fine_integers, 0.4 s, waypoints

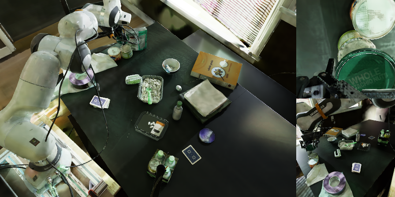R 747 291 158, 10 4 -99, 19 98 6, 84. Camera 82 -510 1086, 40 34 -85, 64 -76 0
74742,29113,15829,2995,30283,756,8401

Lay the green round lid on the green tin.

75794,28890,10040,3095,30204,832,7370
